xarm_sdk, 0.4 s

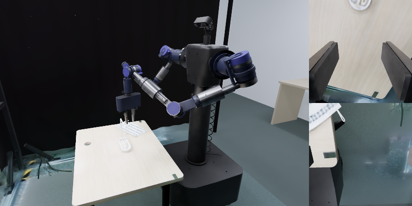R 414 -481 193, -1 0 -100, -2 -100 0, 90. L 526 85 253, -1 1 -100, -94 -34 0, 42. Camera 746 1147 763, -32 -88 -34, -94 34 0
right.set_servo_cartesian([414.2, -480.8, 193.2, -179.9, 0.7, -1.4])
right.set_gripper_position(848)
left.set_servo_cartesian([525.9, 85.2, 252.6, 179.7, 0.4, -70.0])
left.set_gripper_position(396)

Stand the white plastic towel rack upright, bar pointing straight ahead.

right.set_servo_cartesian([414.2, -480.9, 193.2, -179.9, 0.7, -1.5])
left.set_servo_cartesian([548.4, 2.1, 256.5, 179.8, 0.2, -83.3])
